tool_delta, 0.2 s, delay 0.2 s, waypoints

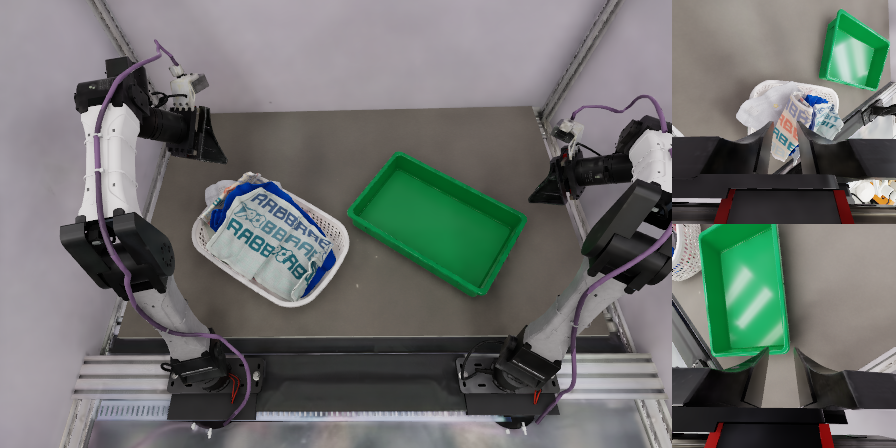R 428 717 477, -67 65 36, 65 29 70, 40. L -276 606 511, 55 74 40, 82 -38 -43, 37. Camera 860, -3 87 49, 100 4 0

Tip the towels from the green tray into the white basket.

R500500500500499501499 L497476468509504507500
